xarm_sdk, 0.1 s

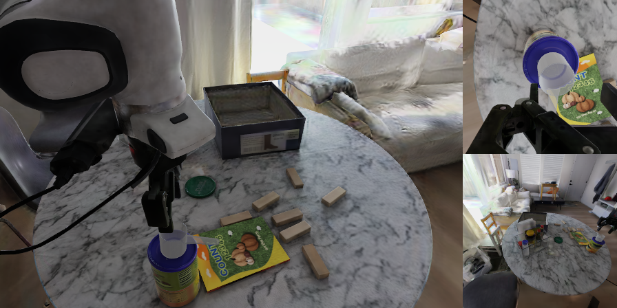R 454 -236 207, 3 2 -100, 83 55 3, 70. Camera 226 -515 573, 67 46 -58, 58 -82 1
arm.set_servo_cartesian([454.1, -236.2, 207.4, 178.2, -0.1, 123.6])
arm.set_gripper_position(667)

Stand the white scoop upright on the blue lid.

arm.set_servo_cartesian([445.3, -238.0, 232.3, 179.9, -0.2, 122.7])
arm.set_gripper_position(663)
